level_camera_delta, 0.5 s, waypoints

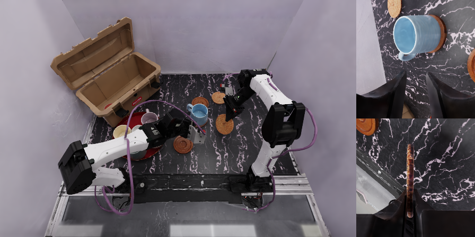R 231 710 421, -50 85 -14, 76 51 39, 7. L 31 677 382, 67 57 48, -14 73 -67, 27. Camera 852, -2 86 51, 100 3 0

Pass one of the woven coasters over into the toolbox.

R480459458473542530493 L452411562467468473520
